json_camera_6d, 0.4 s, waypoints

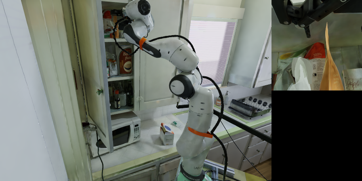R -116 -517 967, -46 -34 82, 89 -12 45, 84. Camera 983, 0 -93 -37
{"arm": {"position": [-0.116, -0.517, 0.967], "rotation": [0.053, -0.934, -0.353, 0.887, -0.118, 0.446], "gripper": 0.084}}

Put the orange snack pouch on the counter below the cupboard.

{"arm": {"position": [-0.127, -0.521, 0.977], "rotation": [0.033, -0.936, -0.351, 0.887, -0.134, 0.442], "gripper": 0.084}}
